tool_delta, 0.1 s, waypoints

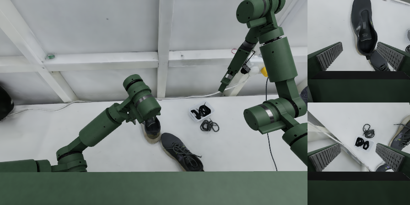R 337 520 468, 0 100 0, -64 0 -77, 85. L -46 641 345, 3 98 19, 98 -7 21, 85. Base. Head 0 55. Camera 787, 0 82 58, 100 0 0

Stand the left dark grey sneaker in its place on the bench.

R500500501500500500500 L488503506510498490500 B500500500 E500499
